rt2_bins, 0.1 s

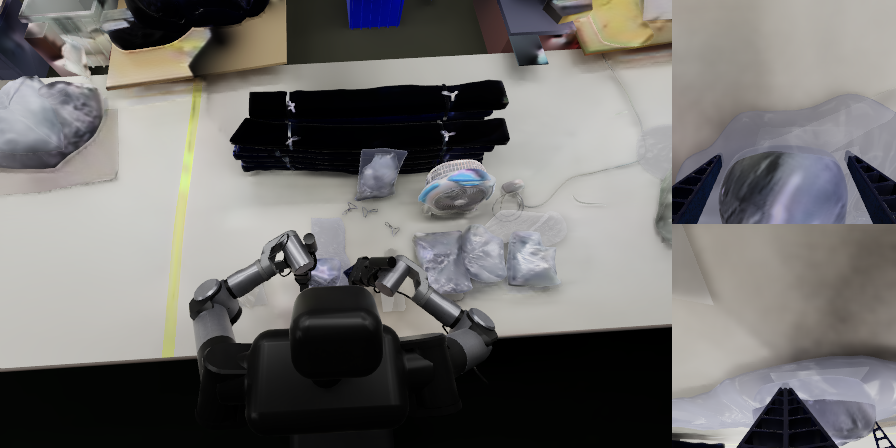R 323 -73 25, 23 44 -87, -88 47 0, 0. L 331 70 30, 0 0 -100, 100 -4 0, 103. Camera 20 -28 1292, 37 -2 -93, -6 -100 -1

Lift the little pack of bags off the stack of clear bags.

0 128 132 128 128 128 128 255 127 125 127 128 128 128 0
